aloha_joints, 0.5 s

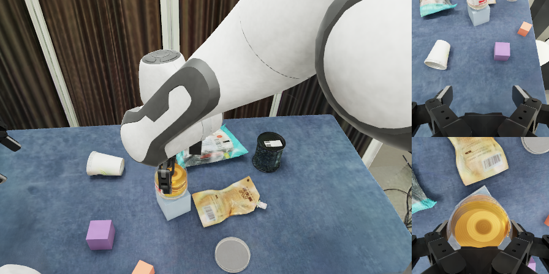R joints 18 13 16 -131 -5 144 88, 436 51 125, 0 0 -100, -100 9 0, 81. L joints 47 -7 -15 -139 -31 114 90, 397 384 222, 4 -50 -86, -100 -8 0, 85. Camera -57 -3 722, 73 -5 -68, -4 -100 3
[0.829, -0.118, -0.269, -2.422, -0.542, 1.984, 1.576, 1.00, 0.322, 0.220, 0.276, -2.295, -0.093, 2.510, 1.543, 0.95]

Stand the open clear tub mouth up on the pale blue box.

[0.828, -0.118, -0.269, -2.422, -0.542, 1.984, 1.576, 1.00, 0.325, 0.245, 0.274, -2.293, -0.112, 2.524, 1.555, 1.00]
